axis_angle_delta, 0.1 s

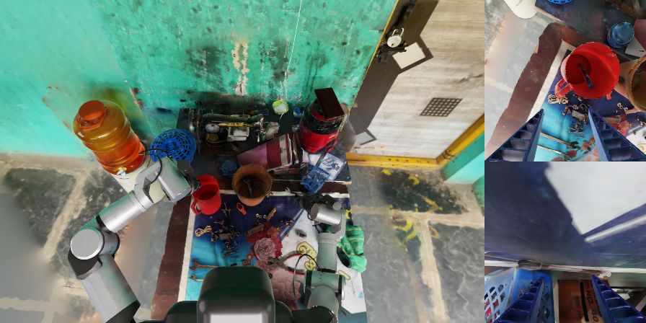R 583 -326 21, 59 13 -80, -21 98 0, 61. L 484 172 293, 31 3 -95, 39 -91 10, 59. Camera 33 -45 1310, 50 1 -87, -1 -100 -1

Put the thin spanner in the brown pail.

right position: 0.5 0.3 -0.8; rotation: 0.40 0.83 0.40 0.2
left position: 0.0 0.0 0.0; rotation: 0.57 -0.15 -0.81 0.1; gripper: 6.0
